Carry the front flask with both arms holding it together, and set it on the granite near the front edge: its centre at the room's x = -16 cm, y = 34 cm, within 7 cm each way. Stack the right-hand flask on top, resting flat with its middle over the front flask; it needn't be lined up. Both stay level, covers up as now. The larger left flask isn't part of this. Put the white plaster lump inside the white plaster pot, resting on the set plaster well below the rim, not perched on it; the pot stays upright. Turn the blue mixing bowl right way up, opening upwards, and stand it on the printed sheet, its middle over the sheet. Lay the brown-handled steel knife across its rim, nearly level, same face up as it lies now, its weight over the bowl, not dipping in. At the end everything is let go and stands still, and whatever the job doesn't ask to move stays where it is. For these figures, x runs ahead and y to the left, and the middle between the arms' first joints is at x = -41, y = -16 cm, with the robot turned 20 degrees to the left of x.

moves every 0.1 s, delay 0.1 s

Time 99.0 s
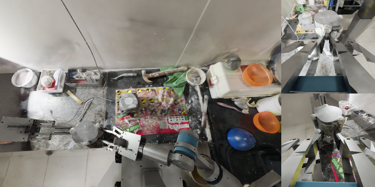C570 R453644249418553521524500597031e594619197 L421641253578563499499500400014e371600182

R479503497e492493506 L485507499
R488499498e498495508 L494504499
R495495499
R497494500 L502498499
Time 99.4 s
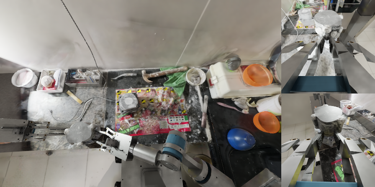C570 R446646249418553521525500597031e590617198 L415644253578563499499499400014e370598182

R497494499 L502498500
R497495499 L503499500
R497495499 L503499499
R497494499 L502499499
R497495499 L502498500
R497495499 L503498500
R497495499 L503499499
R497495499 L502499499
R497500498 L500505499
R496505497 L499513498
R497506497 L500512498
R498504498 L501508499
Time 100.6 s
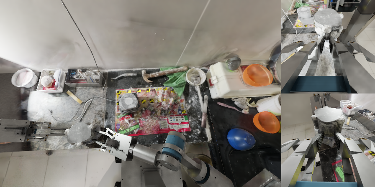C570 R446648248417552521525500597031e590617197 L414647252578562499499499400014e371598182

R499503499e505499506 L500505500
R500502499e506498507 L500504500
R501501499 L500504500
R501501499 L498503501
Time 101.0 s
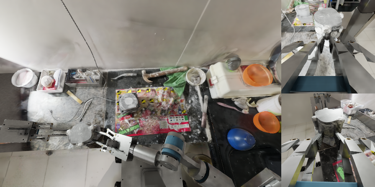C570 R446650248417551521525500597031e592618198 L414650252579562498498499400014e371599182

R503501499 L496502501
R505501499 L495502501
R509500499 L492500501
R511498498 L489497502
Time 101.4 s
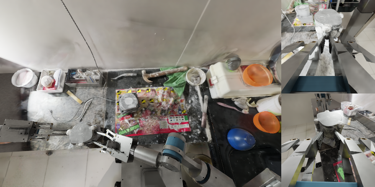C570 R446648247416550521524500597031e593618198 L413650252579561498498500400012e371598183

R512494498 L488493503
R500500500 L500500500
R500500500 L500500500
R503497499 L497499500
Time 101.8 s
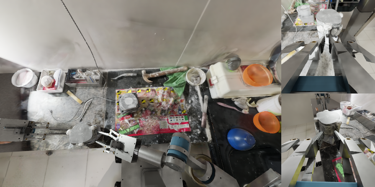C570 R449648246416550521524500597031e596619198 L410649252579561498498500400012e370596184

L498499501
hold
hold
hold
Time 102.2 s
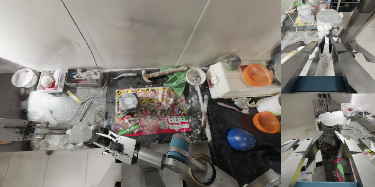C570 R449646245416549521523499597031e596619198 L410649253579561498498500400012e370596185

R509496498 L495498500
R518492497 L490496501
R532489499 L486491502
R543486501 L484487501
R554487504496504501500 L483484501
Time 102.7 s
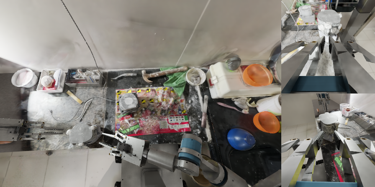C570 R459642245416550521523499597031e604621197 L405647253579561498498500400012e368592186

R560486505493507502500 L483481500
R565491506486515504507 L484481500
R568494507479522506507 L484483500
R569498507476525507512 L487486500
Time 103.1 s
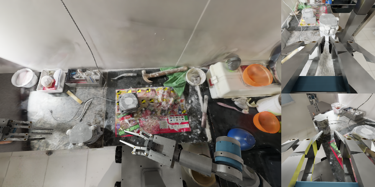C570 R485636248417549527540518590034e621626191 L398639253579561498498499400012e366586189

R570498508474526507509 L490488501
R571498507474527507512 L495493501
R571497507474527507508 L499498500
R570499505475527507512
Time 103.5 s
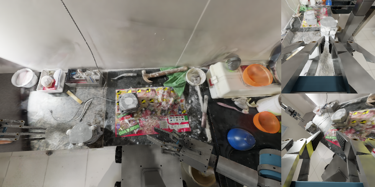C570 R515634252425554538566554552047e631630177 L395635253579561498498500400012e364582190

R569499503476528506509
R568503499477528504512
R569504498478528502508
R569507494479528500511
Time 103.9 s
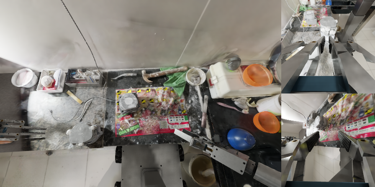C570 R546635253439565546572570496060e636631171 L395635253579561498498500400012e364582190

R570509492480529498508
R568510490481529497511
R569510489482529496508
R571510489483529495511
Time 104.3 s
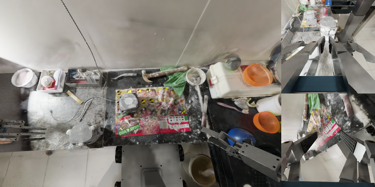C570 R576639250462582543559557444072e643627178 L395635253579561498498500400012e364582190

R571510488483529496508
R566512489483526496511e515490508
R564514492484524496508e518489506
R561516495487519496506
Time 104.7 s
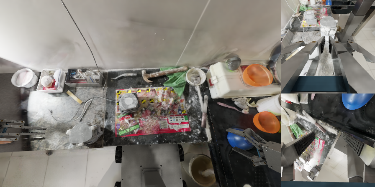C570 R606644246484594530532534412084e653620184 L395635253579561498498500400012e364582190

R558519496489516496500
R553520498491513496500
R549520499492510497500
R540517500494508497500
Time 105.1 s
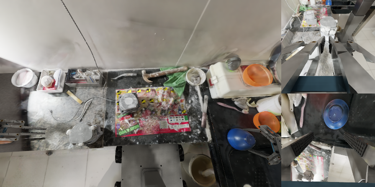C570 R630653245495598517511518402086e661617182 L395635253579561498498500400012e364582190

R532514501496506497500
R516507501498503499500
R504502500
hold
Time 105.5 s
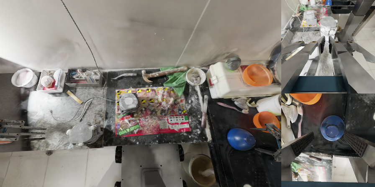C570 R641657245499599512504512401086e666615179 L395635253579561498498500400012e364582190

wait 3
R500509499
R501519499
R502527498
R502531498
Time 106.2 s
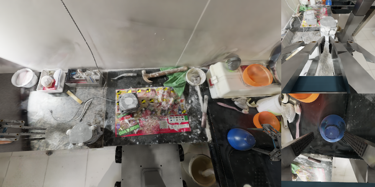C570 R641662245499599513504513401086e666617175 L395635253579561498498500400012e364582190

R502522491
R501511485
R500500500
R500500500
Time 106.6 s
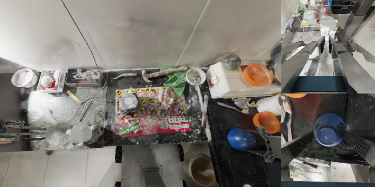C570 R642669243499599512504512401090e666618169 L395635253579561498498500400012e364582190

R501504497
R501503496
hold
hold
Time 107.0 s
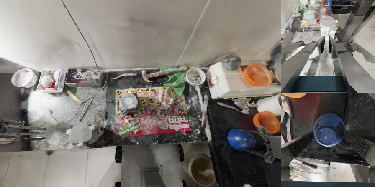C570 R642670242499599512504512401090e666618169 L395635253579561498498500400012e364582190

hold
R500501497
R500501494
R500501492
R500500491
R500500491
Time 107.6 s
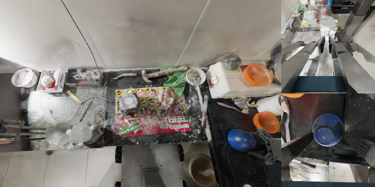C570 R642670241499599512505512401090e667618167 L395635253579561498498500400012e364582190

R500501493
R501490497
R502478501
R503475498511499501500
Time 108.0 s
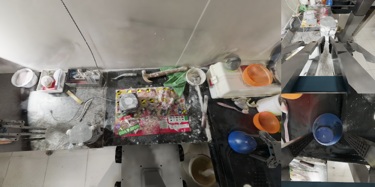C570 R642668237499599512505512401090e668618165 L395635253579561498498500400012e364582190

R504476493520497502500
R509487479531495505500
R505497482522497503500
R511496472533496506500e499371331
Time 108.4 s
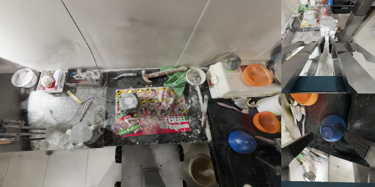C570 R643659236493591540507541409090e673609135 L395635253579561498498500400012e364582190

R506499479524495504500e481409386
R515495487516502501500e481441433
R511500489504503500500e492474476
R502501496
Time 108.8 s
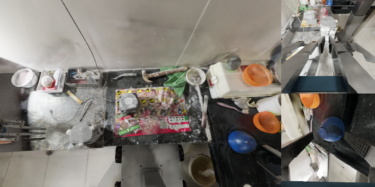C570 R646658230487578561507562422089e674581098 L395635253579561498498500400012e364582190

hold
hold
hold
R501500494510499500500
R502500489519498501500
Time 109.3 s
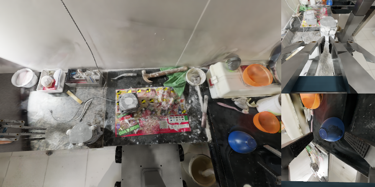C570 R646658230487578562507563422089e674580098 L395635253579561498498500400012e364582190

R505503482524500504500
R505503481529500506500
R506509483535500507500e342591486
R502508487543500507500e354597512
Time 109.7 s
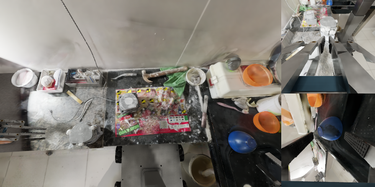C570 R647662224481562576512579439089e654577084 L395635253579561498498500400012e364582190

R497510495543501507500e388588532
R496514501540503505500e423576544
R496516504528504504500e457556542
R498519506514503504500e486533531
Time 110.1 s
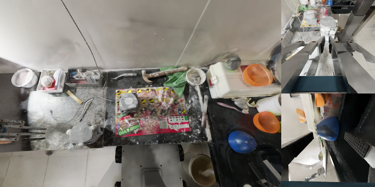C570 R647670221476527593507596474089e624602089 L395635253579561498498500400012e364582190

R499510504504500502500
R501501502
hold
hold
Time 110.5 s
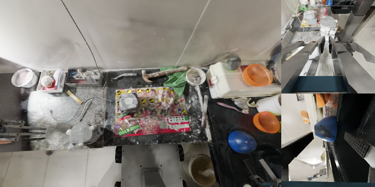C570 R646673223477518596504598482089e621610096 L395635253579561498498500400012e364582190

hold
R499499508
R498497517
R496500524
R494504527
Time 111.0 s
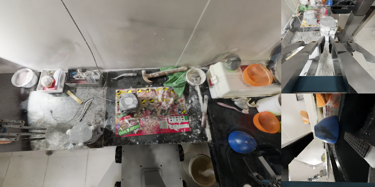C570 R646672226477519595504598482089e621610097 L395635253579561498498500400012e364582190

R495502521
R497499513
R499492506
R499485502
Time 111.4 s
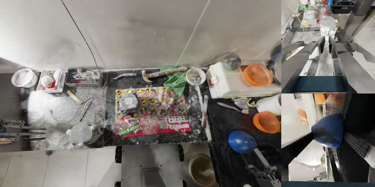C570 R644672235477518596504598482089e621613100 L395635253579561498498500400012e364582190

R499483503500500499493
R499482504500500500493
R498484507500500500478
R498487509500500499482
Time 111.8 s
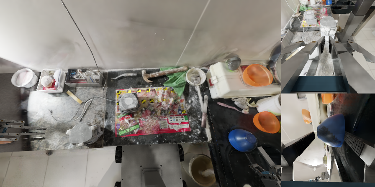C570 R643665237477518596504598482079e621611098 L395635253579561498498500400012e364582190

R498489511500500500473
R497492512500500500484e498503504
R497493511500500500477e497504504
R498494510500500500486
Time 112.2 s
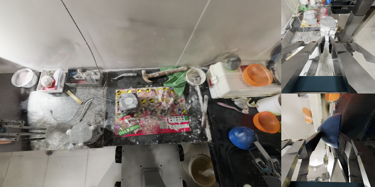C570 R642661241476519595505598482046e622612098 L395635253579561498498500400012e364582190

R498496508500500500479
R499497507500500499484
R498497508500500499478
R498497510500500500481
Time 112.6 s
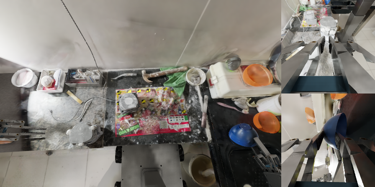C570 R641657245476517596504599483032e622613099 L395635253579561498498500400012e364582190

R498496513499500500477
R497496515499500499479
R496496518500500499475
R496495521500500499478
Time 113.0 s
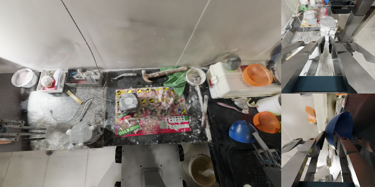C570 R639654252476516596503599484021e624614102 L395635253579561498498500400012e364582190

R496496522499500499482
R496497522499500499485
R497494515500500498488
R499493509500501498492
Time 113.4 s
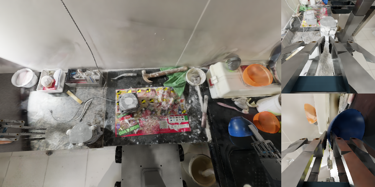C570 R637652261476518596503598483007e626617106 L395635253579561498498500400012e364582190

R499482505
R500475501
R500477499
R500481500
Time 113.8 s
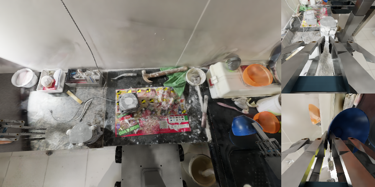C570 R637645262478518596504598482004e629616104 L395635253579561498498500400012e364582190

R500491500
hold
hold
hold
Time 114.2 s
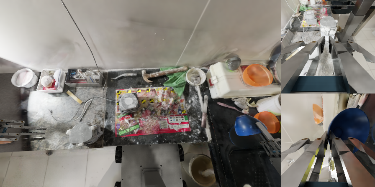C570 R637641262478518596505598482004e632614103 L395635253579561498498500400012e364582190

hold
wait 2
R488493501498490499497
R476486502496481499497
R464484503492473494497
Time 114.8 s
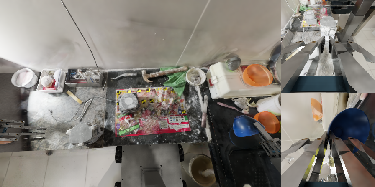C570 R634640262468521593506598480004e642612106 L395635253579561498498500400012e364582190

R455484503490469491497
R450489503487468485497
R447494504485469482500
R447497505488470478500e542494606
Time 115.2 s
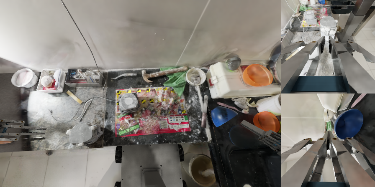C570 R612634263436542564530591470000e676604129 L395635253579561498498500400012e364582190

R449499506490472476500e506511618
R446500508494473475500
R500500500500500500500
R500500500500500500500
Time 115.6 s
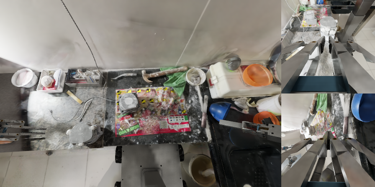C570 R592635263434567533563574477000e681606172 L395635253579561498498500400012e364582190

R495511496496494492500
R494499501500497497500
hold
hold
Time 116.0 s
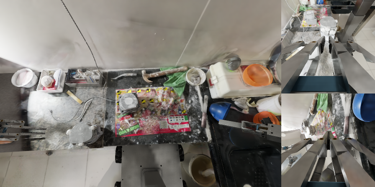C570 R591636263435570531566571477000e681605172 L395635253579561498498500400012e364582190

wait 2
R511502505500503500514
R522503510499507500509
R532505514498510500520
R539506516497512501513
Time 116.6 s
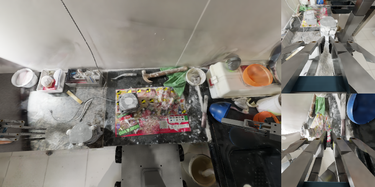C570 R597637265438570534565571472010e683604170 L395635253579561498498500400012e364582190

R542507517497514501523
R543508518498514500516
R531511518498510500516
R519515518498506500509
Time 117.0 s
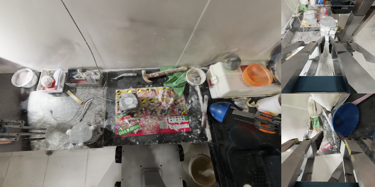C570 R615641273445572543557570457035e686601165 L395635253579561498498500400012e364582190

R508515515500503500505
R500513512
R499507506
R499502502
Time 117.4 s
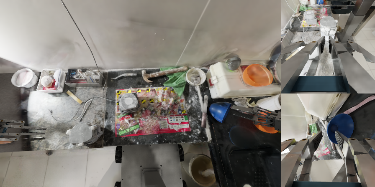C570 R619646279447572545555569454040e684603166 L395635253579561498498500400012e364582190

hold
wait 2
R496504504
R491509508501499501500
R487512511501498502495
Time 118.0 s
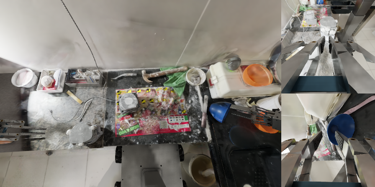C570 R618647280447572545555569454040e683604167 L395635253579561498498500400012e364582190

R486514512501498503495
R487514511501499502489
R488514510500500501492
R490511508500500500491
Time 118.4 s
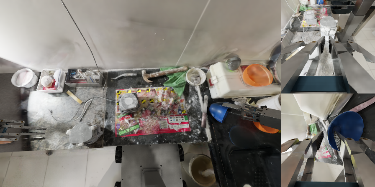C570 R612654285444570545554572456031e678608171 L395635253579561498498500400012e364582190

R492508506500500500495
R496504503500500500473
R499501501500500500476
R500500500500500500489
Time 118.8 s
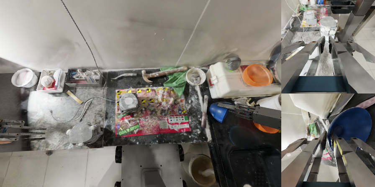C570 R609657287444570545554572456011e676610173 L395635253579561498498500400012e364582190

R500500500501500500494
R499500500501500500494
R499500500500500500494
hold
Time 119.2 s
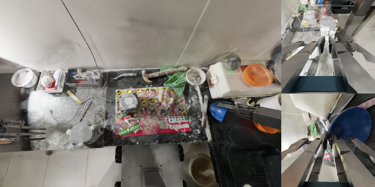C570 R609657288444569545554572457007e676610172 L395635253579561498498500400012e364582190

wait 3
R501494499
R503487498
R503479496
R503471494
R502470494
